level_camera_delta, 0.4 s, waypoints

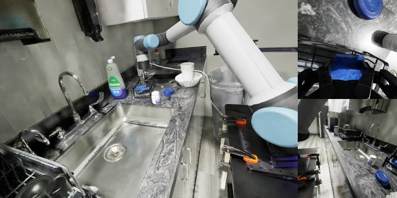R -66 358 902, 1 97 -23, 9 -23 -97, 54. Camera 574, -7 46 89, 99 15 0

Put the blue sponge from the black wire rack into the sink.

R498491509503484488460
